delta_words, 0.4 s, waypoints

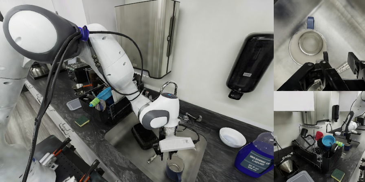R 132 596 319, 2 98 -19, -99 0 -10, 40. Camera 605, -1 52 86, 100 3 0

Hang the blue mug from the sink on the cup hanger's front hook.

R right 15 down 71 near 2 tipaway 1 cw 4 tipright 1 open 1
